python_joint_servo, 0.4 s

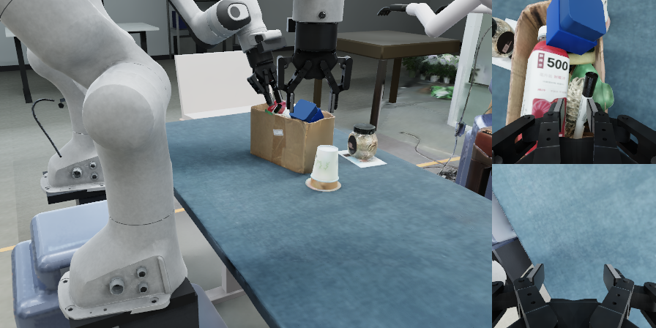R joints -22 -40 22 -154 15 115 -122, 340 -245 295, -1 0 -100, 91 -42 0, 68. L joints -90 -15 91 -141 -17 150 49, 517 204 188, 18 -39 -90, -97 -24 -8, 27. Camera -143 -932 518, 41 83 -38, 90 -44 1
right.servo_j([-0.392, -0.703, 0.376, -2.684, 0.261, 1.999, -2.131])
right.gripper.move(0.068)
left.servo_j([-1.568, -0.262, 1.595, -2.458, -0.296, 2.611, 0.852])
left.gripper.move(0.027)

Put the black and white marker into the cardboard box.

left.servo_j([-1.217, -0.094, 1.149, -2.252, -0.122, 2.299, 0.553])
left.gripper.move(0.026)
